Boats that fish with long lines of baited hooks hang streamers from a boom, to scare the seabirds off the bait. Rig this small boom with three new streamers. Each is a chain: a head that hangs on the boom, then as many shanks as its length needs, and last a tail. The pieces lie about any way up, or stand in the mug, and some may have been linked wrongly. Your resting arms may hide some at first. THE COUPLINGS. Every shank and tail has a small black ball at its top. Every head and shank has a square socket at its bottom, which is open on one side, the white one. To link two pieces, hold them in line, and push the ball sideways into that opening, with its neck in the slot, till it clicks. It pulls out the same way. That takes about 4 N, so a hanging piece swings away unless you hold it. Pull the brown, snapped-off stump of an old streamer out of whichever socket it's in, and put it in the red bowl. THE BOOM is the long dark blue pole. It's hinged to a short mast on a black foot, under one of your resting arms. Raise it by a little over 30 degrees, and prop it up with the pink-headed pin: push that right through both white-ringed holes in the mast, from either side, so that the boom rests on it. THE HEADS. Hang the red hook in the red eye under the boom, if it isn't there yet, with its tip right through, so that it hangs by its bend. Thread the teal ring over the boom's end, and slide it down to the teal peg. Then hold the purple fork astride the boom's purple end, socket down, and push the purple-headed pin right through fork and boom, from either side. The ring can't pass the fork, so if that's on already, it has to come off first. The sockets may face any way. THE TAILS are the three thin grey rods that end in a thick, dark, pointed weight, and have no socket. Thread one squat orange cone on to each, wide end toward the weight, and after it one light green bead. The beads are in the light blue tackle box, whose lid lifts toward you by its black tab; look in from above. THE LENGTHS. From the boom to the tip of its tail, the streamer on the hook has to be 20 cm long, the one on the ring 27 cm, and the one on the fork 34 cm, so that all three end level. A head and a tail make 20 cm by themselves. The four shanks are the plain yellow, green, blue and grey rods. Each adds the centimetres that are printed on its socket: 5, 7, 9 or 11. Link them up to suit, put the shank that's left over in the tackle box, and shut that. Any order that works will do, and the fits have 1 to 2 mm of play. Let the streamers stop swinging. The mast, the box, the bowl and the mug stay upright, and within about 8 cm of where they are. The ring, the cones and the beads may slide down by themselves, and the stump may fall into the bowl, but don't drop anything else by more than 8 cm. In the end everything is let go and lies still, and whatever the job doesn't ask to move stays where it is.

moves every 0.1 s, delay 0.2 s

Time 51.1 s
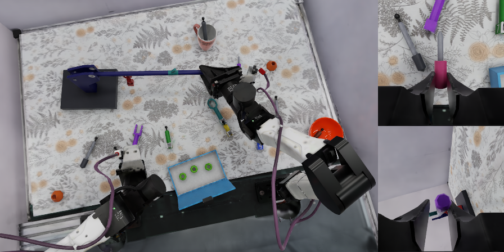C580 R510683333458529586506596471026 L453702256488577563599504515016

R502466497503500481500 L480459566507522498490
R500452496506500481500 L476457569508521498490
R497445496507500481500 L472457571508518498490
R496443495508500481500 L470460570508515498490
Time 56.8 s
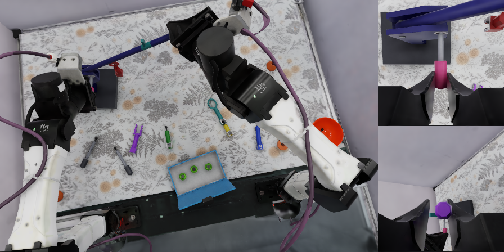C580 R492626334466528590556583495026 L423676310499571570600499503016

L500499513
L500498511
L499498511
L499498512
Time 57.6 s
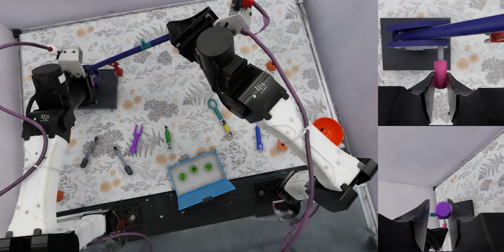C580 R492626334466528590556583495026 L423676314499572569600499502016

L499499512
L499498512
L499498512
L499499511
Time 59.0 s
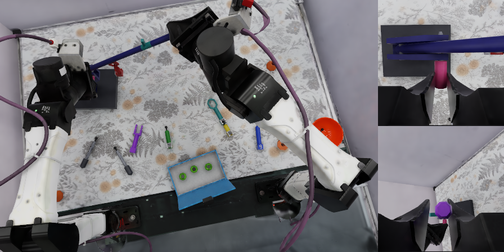C580 R492626334466528590556583495026 L423676319499572570600499502016

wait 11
R501500500 L500501500500500500516
R501500501500500502500 L500504499499500500516
R502501501500500503500 L500502499499500500515
R502501501501500505500 L501503496
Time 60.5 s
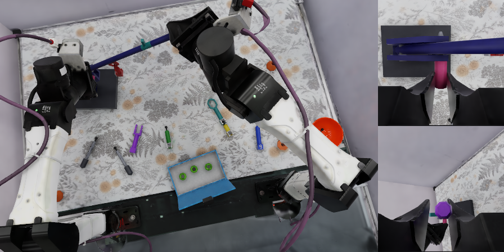C580 R492626334466528590556583495026 L423676320498570571600500503030

R504505500500500506500 L502501491497501499500
R507509500500501506500 L503499488497501499500
R511507498500502506500 L504499480495501499500
R515501498501502507500 L504498473493501498500
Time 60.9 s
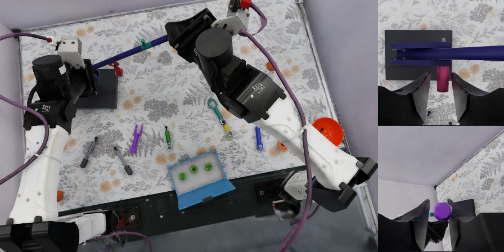C580 R491629334464529589555583495026 L422675321497570572600500503031

R517498498501503507500 L504491466491501498500
R518500499501503507500 L505483461490501498500
R517501500500503505514 L506474465493502498500
R516502500500503503514 L505470470495502499500
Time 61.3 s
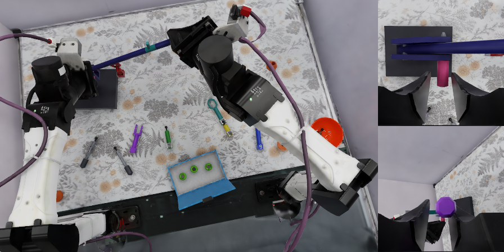C580 R492632333464529589553585494026 L423674318497571570600500504031

R514499501500502503510 L505475476496501499500
R513499500500502502500 L504480482497502499500
R513500498500503502500 L504490483497502499500
R512499496500503501500 L503496483496501499500
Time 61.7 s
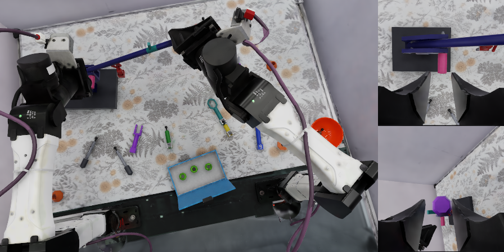C580 R494634333464529589551585493039 L423662316497569572600500504031

R515500491500503501500 L504501483495502499500
R517499487500503500500 L504501483495502498500
R519507478497499496500 L504501483495502499500
R519513471495495493500 L504502484495502499500
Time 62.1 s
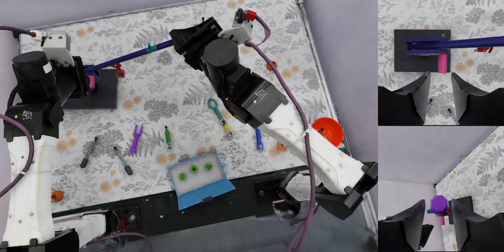C580 R495634331464529589551586493039 L423661316497569573600500504031

R521532463490486484500 L504503484495502499500
R521551456486478476500 L504503484495502499500
R526570456482471468500 L504502485496502499500
R533584458480467463500 L503501488497501499500
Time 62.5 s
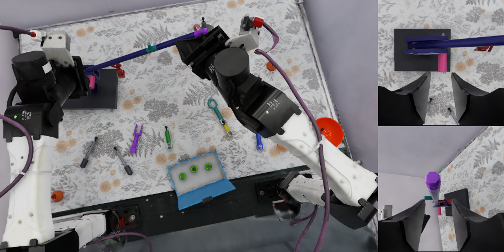C580 R498635323457535583557582495039 L423661315497570571600500504031

R540592463479466459500 L502502492
R544595464478466458500 L502504496
R544595467477466458500 L502506499
R545599470476466457500 L501505501
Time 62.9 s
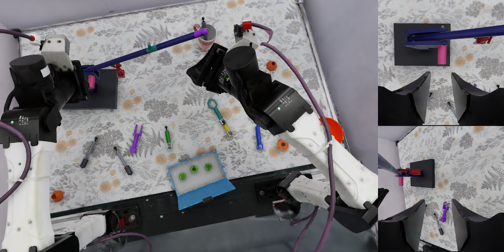C580 R506654314452562562581559504039 L423660312497571570600500504031

R545598472475467457500 L501505501
R546590473476467458500 L501504501
R542579477478469462500 L500504501
R539569481480472466500 L500504501
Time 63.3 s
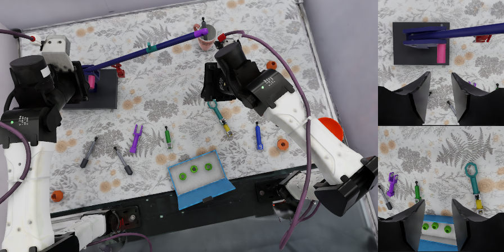C580 R516683309468589532594526521039 L423660312498571570600500503031

R532556485483477472500 L500504501
R527546487485482477500 L500504501
R520533488489488482500 L500503501
R515523489491492487500 L500502502
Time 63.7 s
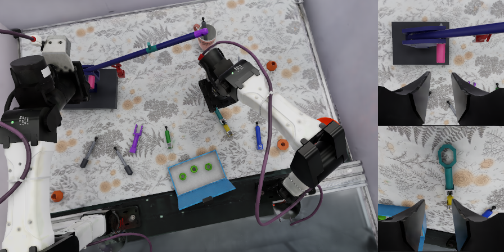C580 R523703305489599508591507541039 L423661311498572570600499503031

R513512490494496490500 L500501502
R513504492496498493500 L500500502
R513501493497499494500 L500500502
R513500493497499494500 L500500502
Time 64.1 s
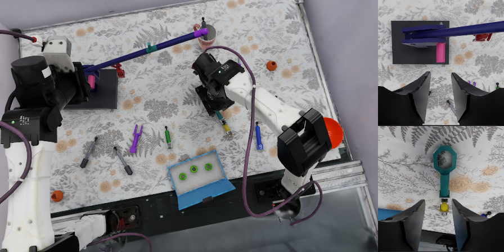C580 R523709304495600503588503547039 L424661311498572569600499503031

R513500493497500494500
R513500493497500494500
R511500494497500495500 L499498501
R509500495498500496500 L499498501
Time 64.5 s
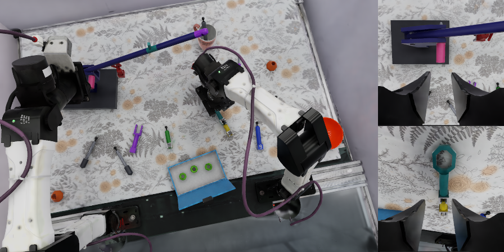C580 R524709304496600503588502547039 L423661311498572569600499503031

R505500497
R503500499
hold
hold
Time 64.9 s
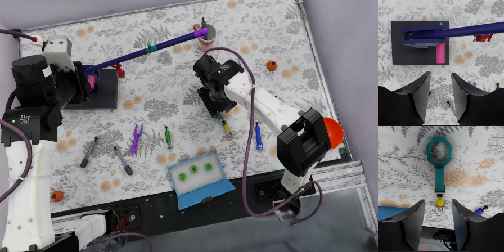C580 R526709303500600501588499547039 L423661312498572569600499503031

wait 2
R499502502
R498504503501500501500
R497509505502500502500
R496514507503500503500
R496519507502500502500
R499525504
R502527500
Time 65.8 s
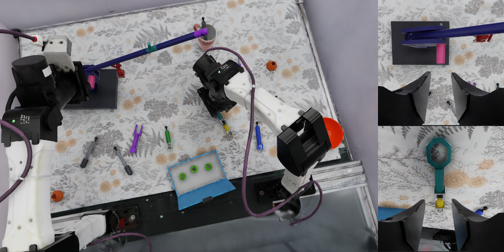C580 R525709304499600502588500548039 L423661312498572570600499503031

R505526497
R505522496498501499500
R505519496
R504515497
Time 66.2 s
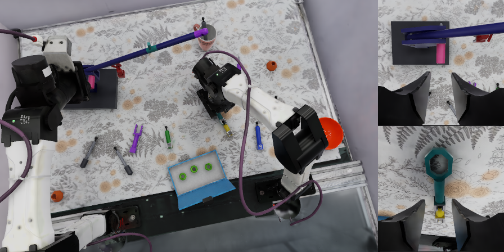C580 R526715303500600502588499548039 L423661312498572570600499503031

R504512497
R503509498
R503508498
R504508498
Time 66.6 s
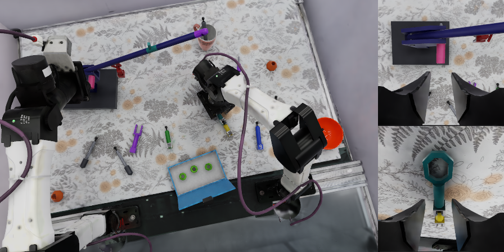C580 R526717303500600501588499548039 L423661312498572570600499503031

R504508497
R503507498
R501504499
hold
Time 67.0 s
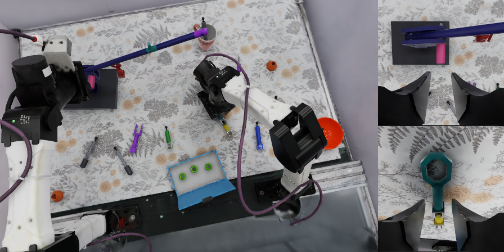C580 R527719303500600501588499547039 L423661312498572570600499503031

hold
hold
hold
hold
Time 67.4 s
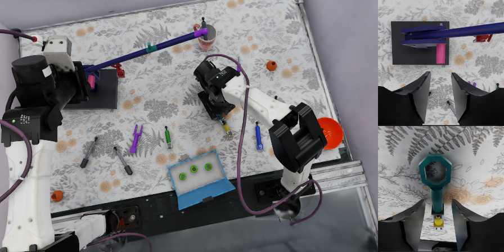C580 R526719303500600501588499547039 L423661312498572570600499503031

R500500499499500500460
R500500499499500500460
R500500499499500500475
R500500499499500500487
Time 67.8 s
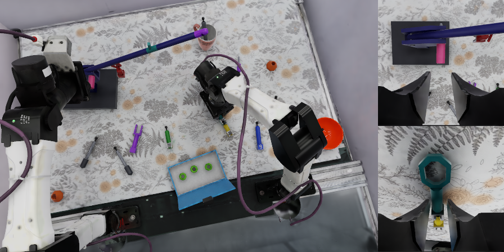C580 R527719303500600501588500547014 L423661312498572570600499503031

R500500499499500500486
R500500499500500499486
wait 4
R501498498 L506497503504503499506
R502497498 L512494505507505498506
R501493497 L529489507515512494500
R500489497500499500490 L544486507522518491500
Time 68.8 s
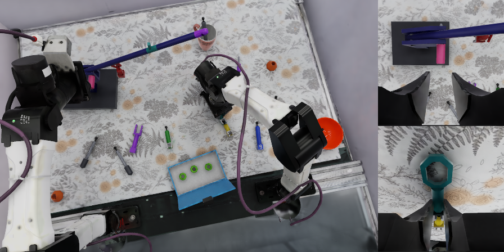C580 R527719303500600501588500547014 L424661313499570571600499503037

R496482499504498504490 L564482501529526488500
R492474503508497508490 L579476498535532486500
R484462507516495514490 L588477490538535484500
R477450509522494520490 L591479483539536483500
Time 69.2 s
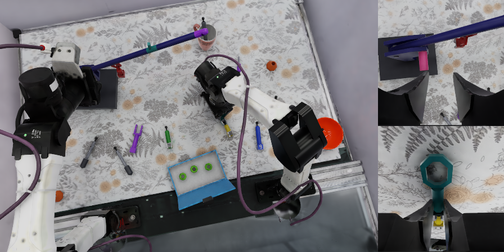C580 R527719302501600500588499547014 L437660312518555582598492484037

R469438512531491528490 L589484477537535483500
R464431514536490533490 L586485474536534484500
R463427511540488536490 L579485472534532484500
R462423509542487538490 L573485470533530485500
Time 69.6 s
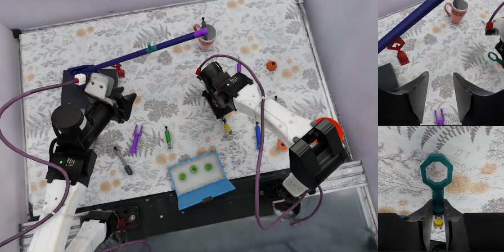C580 R524706302484597519586504551015 L462662306552524582586489449037

R463420506544487539490 L566485469531528485500
R464416504545487540490 L563489469529527485500
R466411501547487541490 L556497470524525487500
R467406500548487543490 L551503470520523489500
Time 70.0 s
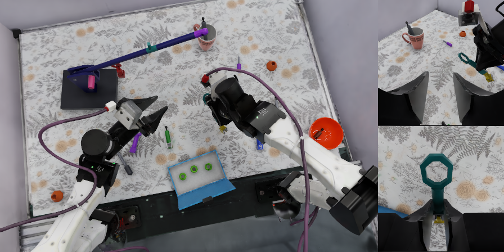C580 R518690299453576546577510563015 L484663298574497567567496425037

R471406496547487542490 L541510474513519492500
R475406493545488541490 L535516477507515494500
R480415490540489536490 L524520483501511497500
R485424488536490532490 L517522487498508499500
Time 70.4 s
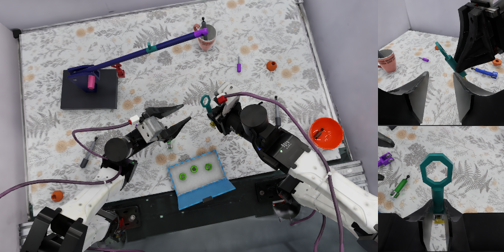C580 R513677297431543559568509573015 L498667294585484551552501414037

R489438489529492526490 L509518490497505500500
R492449489524494521490 L506514491496504500500
R495461491518495516490 L504511492496503500500
R497469492514496512490 L502510492496502500500
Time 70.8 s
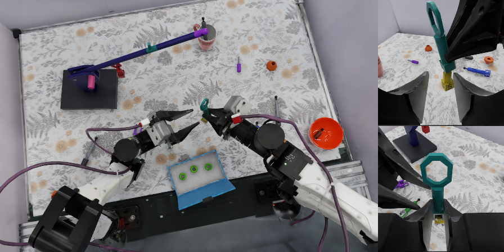C580 R510667294421513560561505579015 L503672292588483545546502411037

R498471495511497510490 L502511493496502501500
R499470496510498510490 L502512493496502501500
R499470496510498509490 L502512493496502501500
R499471496510498509490 L502512493496502501500
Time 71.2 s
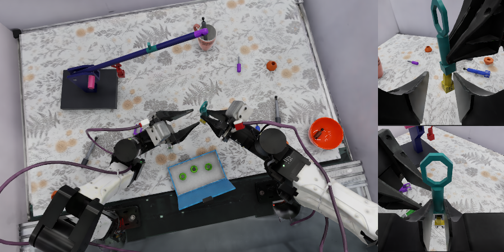C580 R509666293419507558558503581015 L503671292588482545546502411037

R499472496509499509490 L502511494496502501500
R499472496509499509490 L501508496497501501500
R499473497509499508490 L501503498
R500478498507499507490
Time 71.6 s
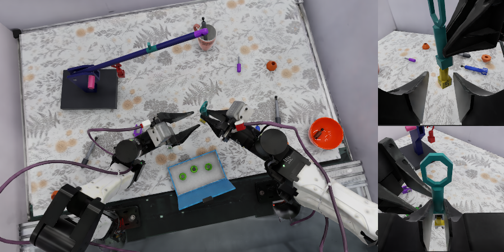C580 R509664293419504558558503581015 L503674290588484544545500410037

R500486499505499504490
R500493500502500502490
hold
hold
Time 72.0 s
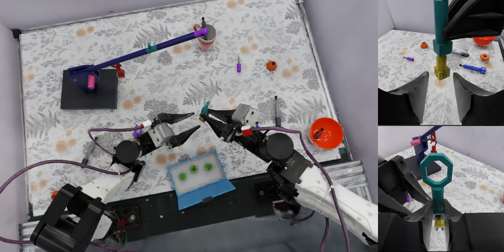C580 R509658292418496557557501582015 L504674290589484544544500410037

hold
hold
hold
hold
hold
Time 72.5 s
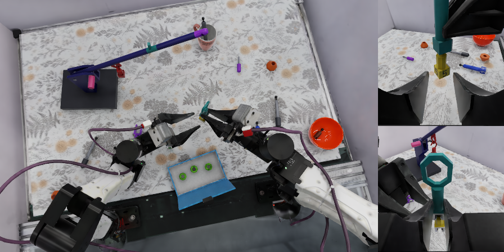C580 R509658292418495557557501582015 L504675290589485544544499410037

hold
hold
L499498500
hold
hold
L500498499
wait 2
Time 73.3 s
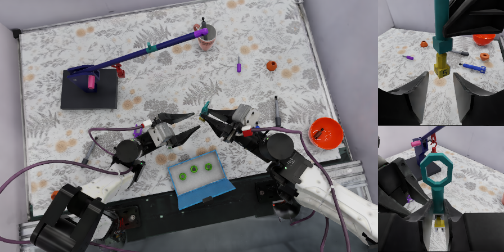C580 R509659292418496557557501582015 L504675290589485544544499410037

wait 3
L501498502501500499500
L503496503502499498500
L506497505501499498500
L510499508
L513501511
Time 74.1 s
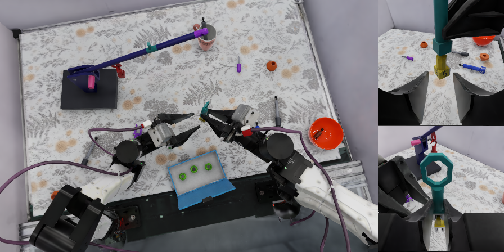C580 R509659292418496557557501582015 L504674289589485543544499410037

L515501515
L514496513501498498500
L511493512502498497500
L507492511502498498500
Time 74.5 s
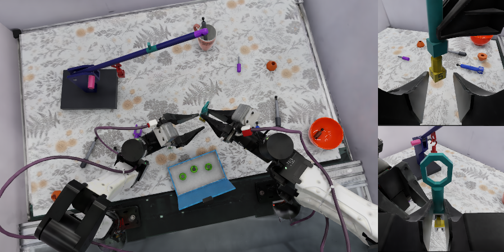C580 R509659292418496557557501582015 L508676290590485542542498409037

L505495510502498498500
L503496510501497498500
L503497509501497499500
L502497509501497499500
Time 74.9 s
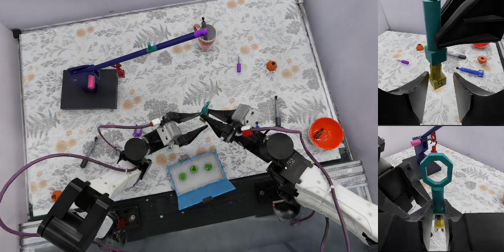C580 R509659292418496557557501582015 L509675290590484541542499409037

L502497509
L502498508501498499463
L501500506500499499463
L500500502501499500475
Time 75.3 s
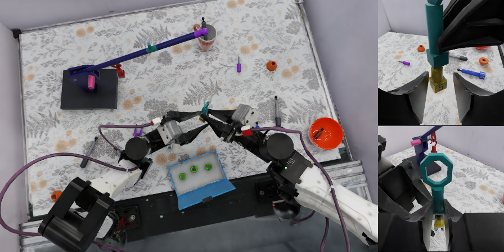C580 R509659292418496557557501582015 L510674292589483543543499410026

L500499501500500500475
L499500501500500500475
hold
hold
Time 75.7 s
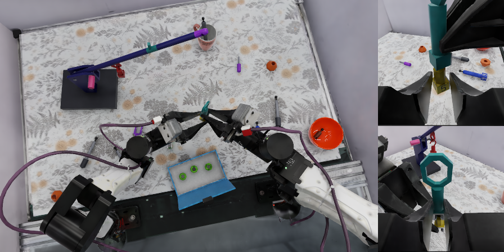C580 R509659292418496557557501582015 L510674292589483543543499410026

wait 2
L500502499500500500514
L500503499499500500506
L499501500500500500506
L498497501
R500502500 L498496501
R500502500 L499496500
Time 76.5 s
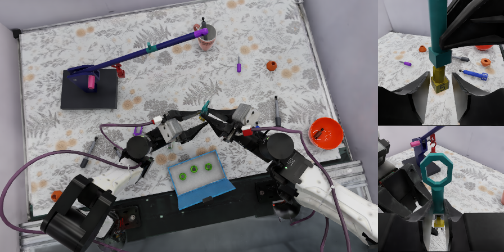C580 R509658292418496557557501582015 L510674292589483543544499410032

R500502500 L498495500
R500502500 L498495499
R500502500 L498495499
R500502500 L498495499
R500502500 L498494499501500500468
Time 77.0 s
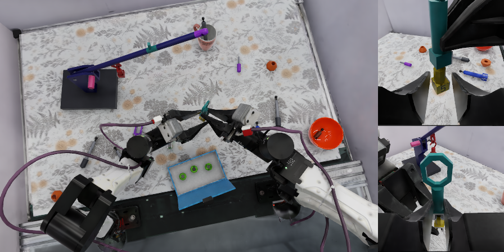C580 R509658292418496557557501582015 L510674292589483543544499410032

R500502500 L498494499501500500468
L498494499501500500475
L498494499501500499475
R500502500 L498494500501500499475
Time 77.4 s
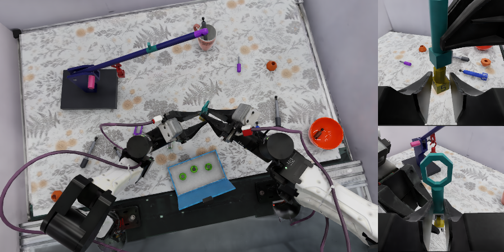C580 R509658292418496557557501582015 L510674292589483543544499410026

R500503500 L498496500
R500504500 L498497500
R500504500 L499497500
R500504500 L499498499
